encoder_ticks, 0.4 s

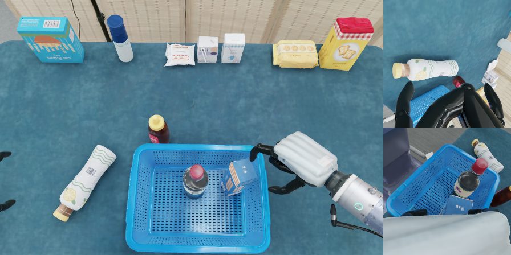R joints 45 -43 3 -111 -97 52 28, 349 -153 249, -26 64 -73, 81 55 19, 62, tips -15 86 127, -26 137 142, -29 79 90, -40 82 72, -55 80 61. L joints -4 -66 -4 -92 87 87 4, 326 415 182, 47 -44 -76, 85 1 52, 102, tips 21 69 139, 32 158 137, 32 78 86, 43 81 68, 57 78 58. Camera 214 4 832, 37 0 -93, 4 -100 2
2561,1562,2078,790,949,2635,2367,62,-15,86,127,-26,137,142,-29,79,90,-40,82,72,-55,80,61,2003,1294,2003,1006,3034,3039,2097,102,21,69,139,32,158,137,32,78,86,43,81,68,57,78,58

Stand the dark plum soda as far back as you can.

2833,1564,2147,791,1000,2403,2540,63,-15,86,127,-26,137,142,-29,79,90,-40,82,72,-55,80,61,2003,1294,2003,1006,3034,3039,2097,102,21,69,139,32,158,137,32,78,86,43,81,68,57,78,58
